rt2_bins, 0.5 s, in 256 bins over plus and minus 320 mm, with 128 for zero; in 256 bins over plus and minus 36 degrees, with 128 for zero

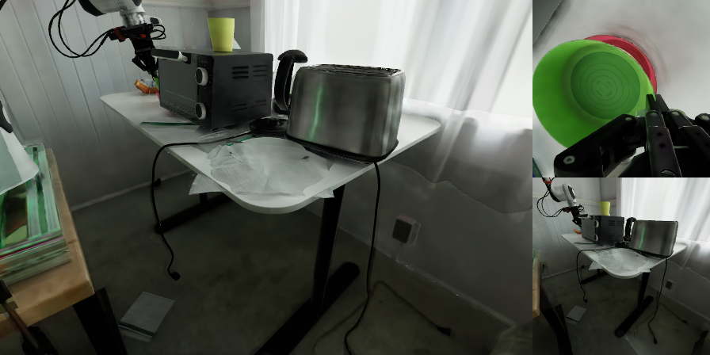R 476 478 98, 13 -14 -98, -69 70 -19, 2. Camera 117 -649 251, 56 67 -48, 77 -64 1

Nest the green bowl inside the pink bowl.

0 128 128 118 128 128 128 255
